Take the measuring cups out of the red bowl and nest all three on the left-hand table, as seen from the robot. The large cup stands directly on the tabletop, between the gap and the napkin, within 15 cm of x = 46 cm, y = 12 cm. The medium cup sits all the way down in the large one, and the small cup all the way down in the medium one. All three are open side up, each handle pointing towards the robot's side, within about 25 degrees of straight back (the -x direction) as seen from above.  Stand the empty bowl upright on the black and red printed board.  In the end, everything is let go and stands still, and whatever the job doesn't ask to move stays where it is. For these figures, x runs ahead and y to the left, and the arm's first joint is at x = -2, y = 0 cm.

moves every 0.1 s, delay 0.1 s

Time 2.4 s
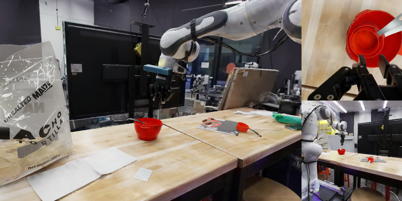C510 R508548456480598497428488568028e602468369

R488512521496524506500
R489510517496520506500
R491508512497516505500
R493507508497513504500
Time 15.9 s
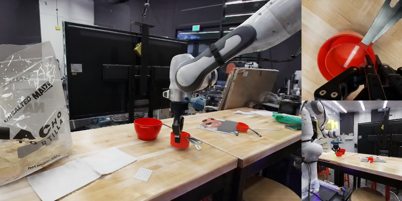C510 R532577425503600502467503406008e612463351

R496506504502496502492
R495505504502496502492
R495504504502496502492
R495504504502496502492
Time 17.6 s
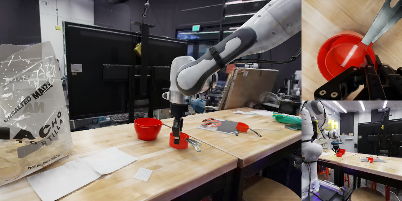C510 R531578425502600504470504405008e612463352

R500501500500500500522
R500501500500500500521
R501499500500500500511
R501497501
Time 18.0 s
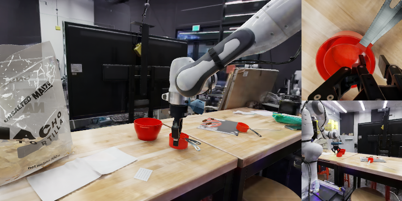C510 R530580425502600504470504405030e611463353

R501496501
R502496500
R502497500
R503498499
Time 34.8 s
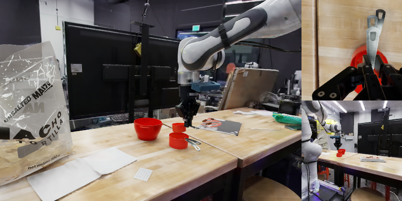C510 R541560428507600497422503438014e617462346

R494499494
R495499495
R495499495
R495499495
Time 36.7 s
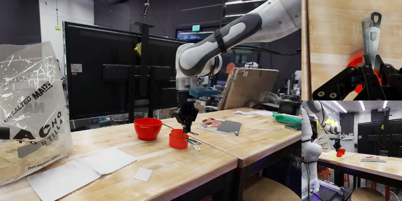C510 R540567425507599493421501439014e615462348

R501512500503499501490
R501512501503499501490
R502512501503500501490
R502513501503500501490
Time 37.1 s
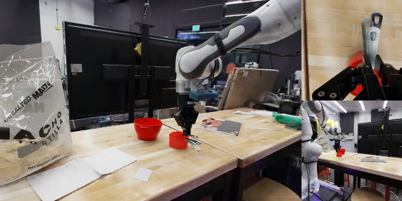C510 R541569424508599493421501438014e615462349

R502511501503500501490
R501508502503499501490
R501505502503499501490
R501504502503499502490
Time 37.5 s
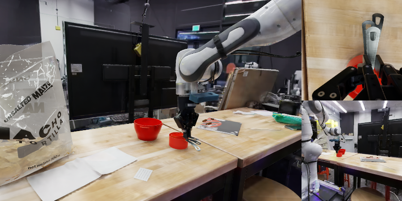C510 R541571424508599493421501439014e615462349

R501504502503499502490
R501504502503499502490
R502503501
R502501500
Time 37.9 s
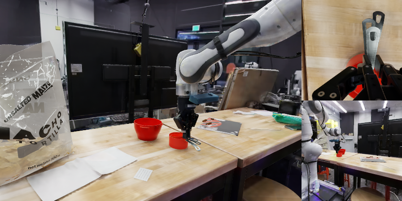C510 R540572425506600494421501439014e615462349

R502499500
R503498499
R502498499
R502498500
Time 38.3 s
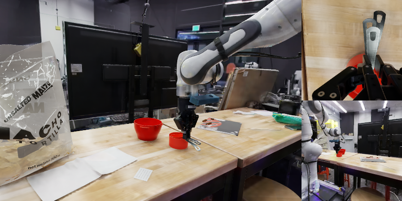C510 R541572425506600495421501439014e615462348

R501498500
hold
hold
hold
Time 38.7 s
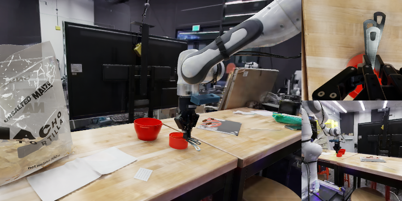C510 R541572425505600495421501438014e616462348

R501501501500500499514
R501501501500500499512
R500501501500500499512
hold
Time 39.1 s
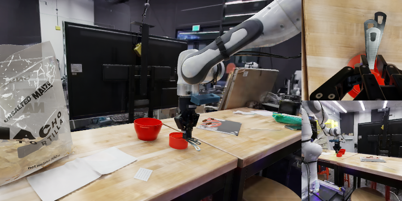C510 R541572425506600496422502438026e616462348

hold
hold
hold
hold
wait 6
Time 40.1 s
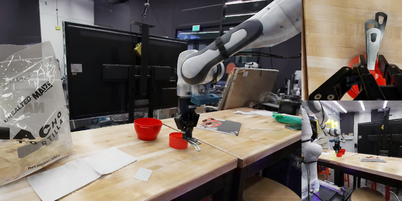C510 R541572425506600496422502438026e616462348

hold
hold
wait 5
R499484500500500500506
R498468500500500500506
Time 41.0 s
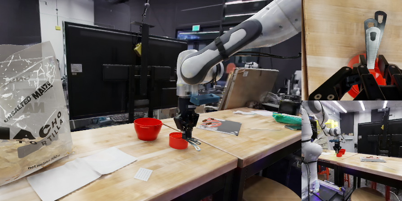C510 R541572425506600495422502438027e615462348

R481458507502501500505
R465454512503502500500
R456463515504502499500
R452475516503502499500
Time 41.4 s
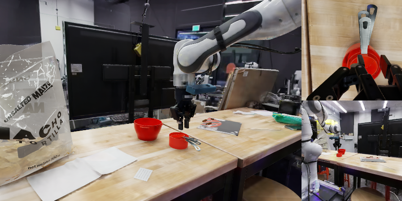C510 R534559427506600498421504439032e614462349

R452487518
R452494520501501499500
R452496522501502499500
R452495521501502498500
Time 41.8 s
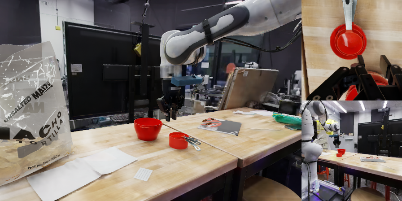C510 R520555431507600501420507441032e607464356

R451495521501502498500
R450495520501501499500
R450496520502501499500
R449497520
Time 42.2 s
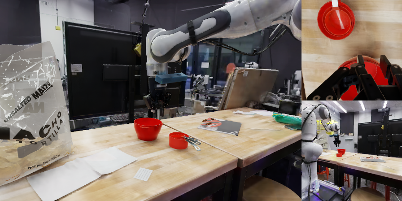C510 R507553436509600504419509442032e598468365

R452498520501501499500
R455498518501501499500
R462499516
R468499514500501500500
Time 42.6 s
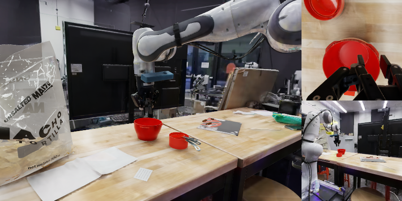C510 R495552440510599506418512443032e590473372

R473499511
R478499509500501500500
R481499507
R483500506
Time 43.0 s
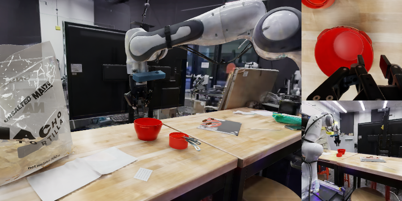C510 R489552443510599506418512445032e584478376

R485500505
R486500505501499500500
R487500505
R489500504
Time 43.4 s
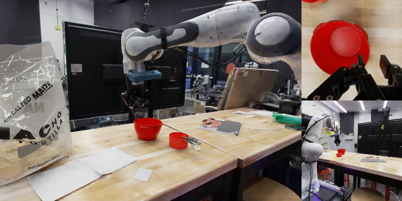C510 R485552444511599507417513445032e582481378

R492500502
R495500502
R496500501
R497500501
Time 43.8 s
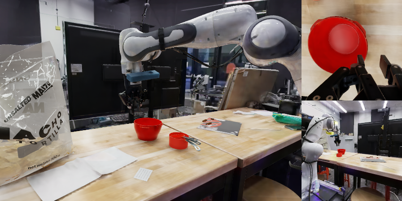C510 R484552445511599507417513445032e580482379

R498500500
hold
hold
hold
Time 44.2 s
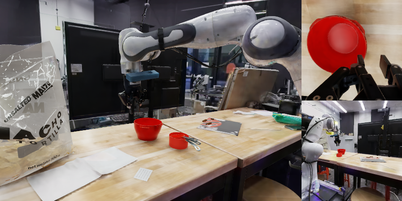C510 R483552445510599507418513445032e580482379

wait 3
R503514501
R505525501
R505529501
R504531502
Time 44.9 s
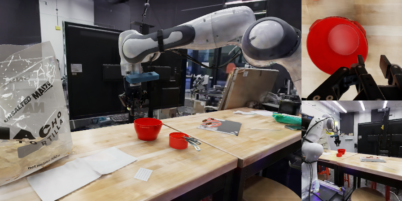C510 R484556445512599506418514445032e580483379

R503528502
R503524502
R503521501
R502516501
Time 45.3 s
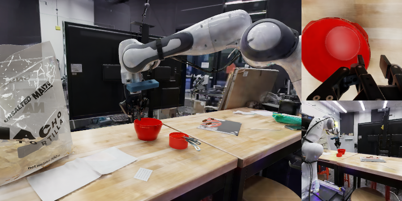C510 R485564445512599506418514445032e579483380

R502514501
R502512502
R502512502
R502513502
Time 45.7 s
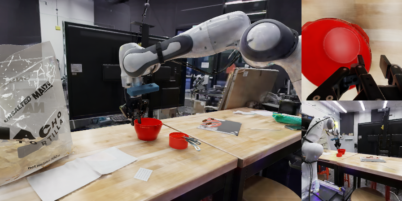C510 R485567445512599506418514444032e579483380

R502513502
R502510502
R501507502
R501504501
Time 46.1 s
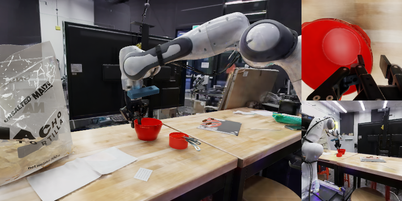C510 R485569445513599506418514444032e579483380

R501503501
R501503501
R501503501
R502502500
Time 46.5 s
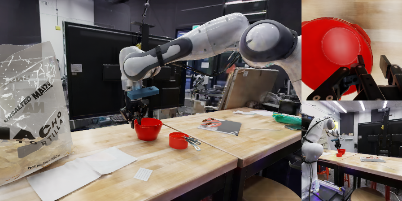C510 R485570446511599507418513444032e579483380

R503500499
R503497498
R502496497
R501496497
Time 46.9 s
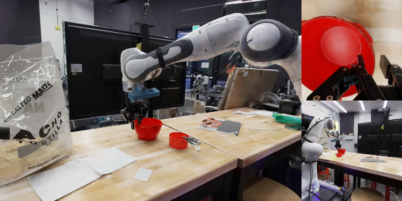C510 R486570446511599507418513444032e580483380

R501498498
hold
hold
hold
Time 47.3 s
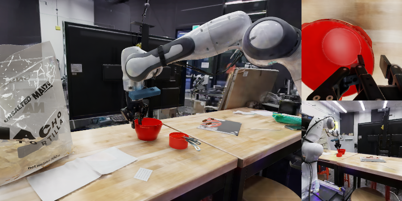C510 R486570446510599507418513444032e581482380

hold
R498500501
R498500501
R498500501500501500468
R498500501500501500468
R498500501500501500471
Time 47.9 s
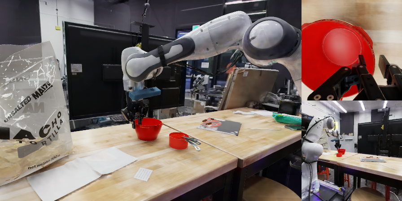C510 R486570446511599507418513444018e581482380

R498500501500501500482
R498500501500500500493
hold
hold
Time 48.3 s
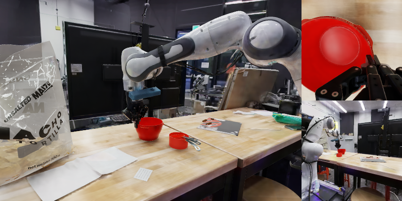C510 R486570446510599507418513445004e581482380

hold
hold
hold
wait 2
R500492499
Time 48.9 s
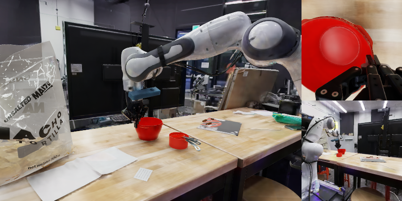C510 R486570446510599507418513445004e581482380

R501483499
R501472499
R503464498
R504471497
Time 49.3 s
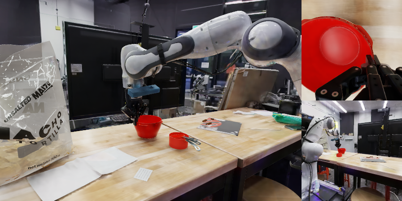C510 R484565447509599508417512445004e580482380

R505480496
R506490494
R506495494
R506497495
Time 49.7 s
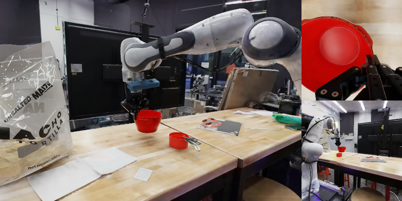C510 R485561447510599508417513445004e580482380

R505497496
R504498498
R503499498
R502501498
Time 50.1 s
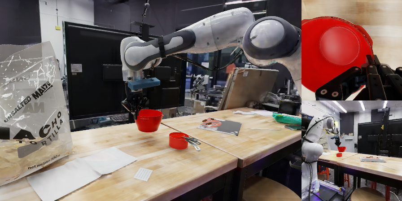C510 R485559446511599508418513444004e581482379

R502502498
R501502499
hold
hold
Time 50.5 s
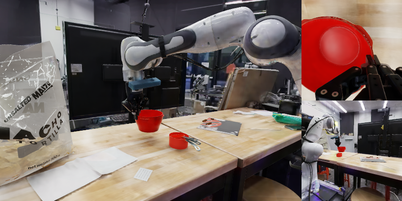C510 R486560446511599507418513444004e581481379

hold
hold
hold
hold
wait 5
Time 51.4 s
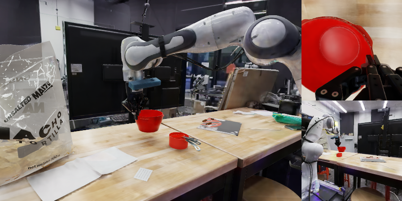C510 R486560446511599507418513444004e581481379

hold
hold
R514500507
R527500513
R529500514
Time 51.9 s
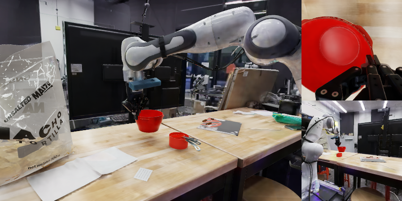C510 R487560447511599508418513444004e582480379

R537499515
R540498516
R544498516
R534498511
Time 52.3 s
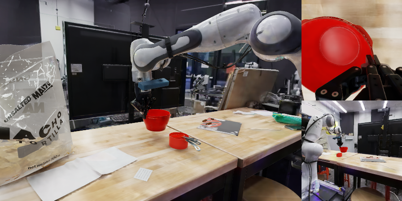C510 R498560454511599507418513445004e587477378

R534498511
R535499511
R540499514499500501496
R531499511
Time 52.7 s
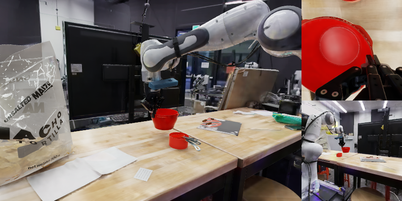C510 R508560458511599507418513445004e592474377

R533498512
R535498513
R539498515
R530498511
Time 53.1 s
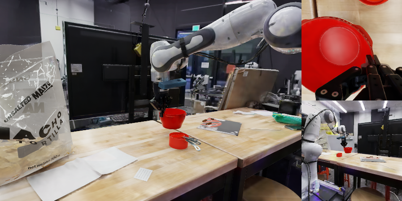C510 R519560464511599506417512445004e596472376

R531498512
R532498513
R537498516
R529498512
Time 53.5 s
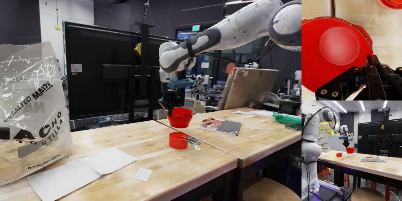C510 R529560468511599506417512445004e600471375

R530497512
R532497513
R537497516500498501496
R528498512
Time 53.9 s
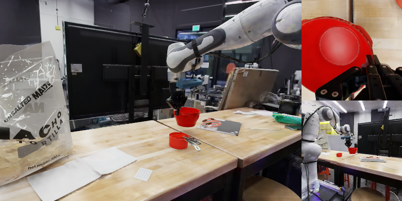C510 R540559473510599506417512445004e603470374

R529498513
R531498514
R536498517
R527498513
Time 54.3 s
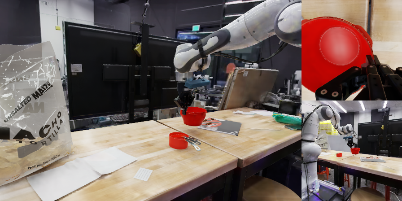C510 R550559478510599506417512445004e605469374

R528498514
R529498515499499501496
R535498518
R527498515
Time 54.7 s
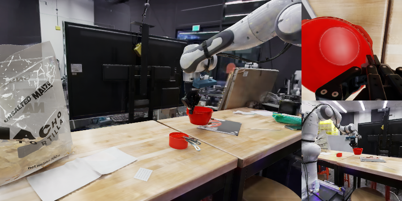C510 R560559483510599505417511445004e607469374

R528498516
R529498517
R534498520
R525498516
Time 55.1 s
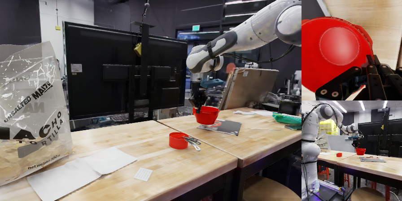C510 R571559488509599505417511445004e609469375

R527498518
R528499520
R533499523
R524500520
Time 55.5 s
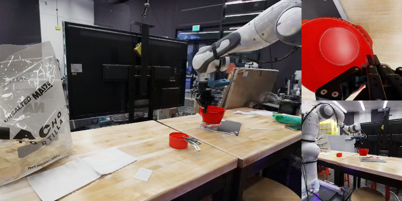C510 R581559491509599505417511445004e611469376

R526501523
R527503525
R532504529
R523504526
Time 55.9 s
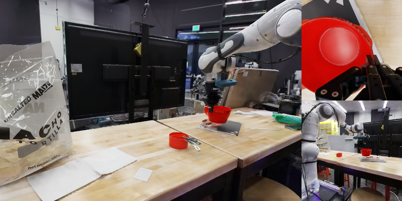C510 R591559495509599505417511445004e613469377

R525507527499499501496
R524508527
R525509527
R521508525
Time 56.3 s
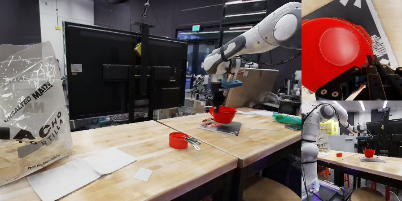C510 R600560500508600505417509445004e614470380

R515511523
R509512520
R506513519
R505512517
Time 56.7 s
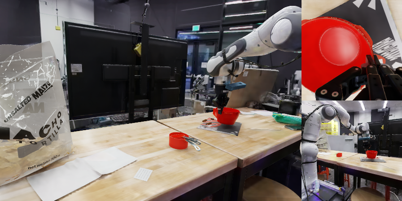C510 R606563503508600505417509445004e615472383

R504510516
R501510514
R499510513
R497511512
